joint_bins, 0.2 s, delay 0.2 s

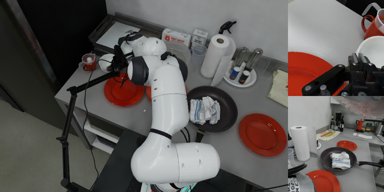R joints 27 72 13 -69 61 134 38, 527 565 99, -26 76 -60, 85 47 23, 8. Camera -210 11 1162, 50 21 -84, 40 -92 0

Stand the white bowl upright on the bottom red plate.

126 125 127 125 126 124 125 0
